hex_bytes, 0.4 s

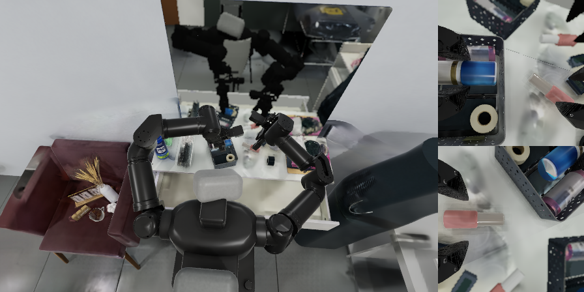R 214 1070 719, -31 94 14, 41 0 91, 64. L 28 1038 692, 17 91 39, 24 34 -91, 36. Camera 1129, 1 84 55, 100 -1 0

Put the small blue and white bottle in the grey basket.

8008008008008008005057CB83D8A1800800800BC9
